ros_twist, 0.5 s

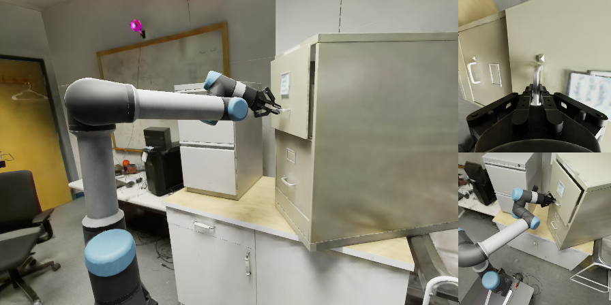R 627 -221 540, 59 -68 -43, 28 -32 90, 12. Camera -253 -555 592, 81 53 -24, 54 -84 -5

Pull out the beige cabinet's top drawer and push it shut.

twist: {linear: {x: 0.012, y: -0.012, z: 0.000}, angular: {x: 0.00, y: 0.00, z: 0.00}}
gripper: {position: 0.000}
